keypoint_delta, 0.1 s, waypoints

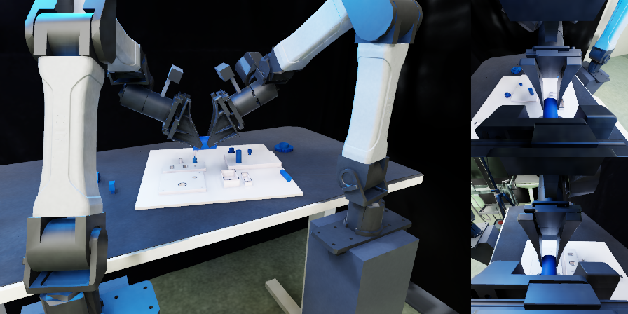R -60 231 735, -87 47 -16, -18 0 98, 29. L -97 233 731, 88 45 16, 18 0 -98, 29. Camera 344, 0 35 94, 100 1 0

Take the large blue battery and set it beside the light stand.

R500500500505500471494499527 L500498501495503527505503469
